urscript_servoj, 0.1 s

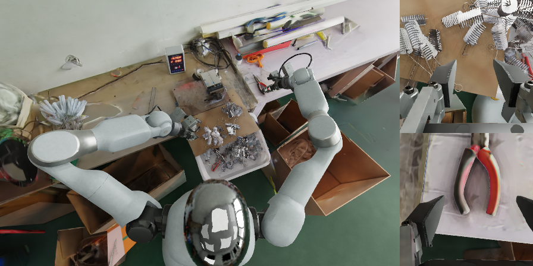R joints 38 57 -105 39 90 -33 -41, 750 -350 58, 40 24 -88, 52 -86 0, 78. L joints 103 48 -63 -121 -121 27 2, 405 71 119, 19 -47 -86, -75 -64 19, 43. Camera 31 37 1090, 37 1 -93, 4 -100 1
servoj([0.6714, 0.9877, -1.8354, 0.6818, 1.5684, -0.5736, -0.7194]) # right
rq_move(52) # right
servoj([1.8032, 0.8413, -1.1070, -2.1130, -2.1163, 0.4755, 0.0307]) # left
rq_move(143) # left

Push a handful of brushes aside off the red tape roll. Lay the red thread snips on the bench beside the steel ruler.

servoj([0.8296, 0.8539, -1.8651, 0.8883, 1.4952, -0.5363, -0.7508]) # right
rq_move(50) # right
servoj([1.7867, 0.9585, -1.1802, -2.3002, -2.3542, 0.3920, -0.2197]) # left
rq_move(141) # left
